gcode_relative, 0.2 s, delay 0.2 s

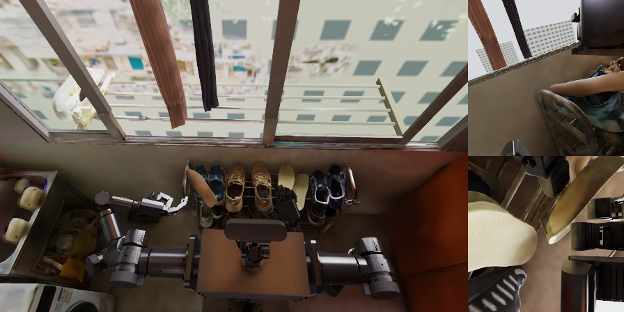R 437 -195 77, 82 -10 -56, -55 7 -83, 21, tips -61 -73 132, -69 -115 136, -32 -98 103, -5 -90 64. L 364 428 184, 92 2 -38, 3 -100 3, 129, tips -62 47 147, -95 192 126, -74 219 119, -11 105 32. Camera -141 36 1354, 54 4 -84, 4 -100 -2

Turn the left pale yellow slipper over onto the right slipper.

T1 G91 G1 X0.4 Y-0.3 Z2.4 A-0.3 B-0.4 C-0.3 S15.4
T1 M100 (thumb) -1.7 -2.4 -1.7
T1 M100 (middle) -0.4 -1.8 2.4
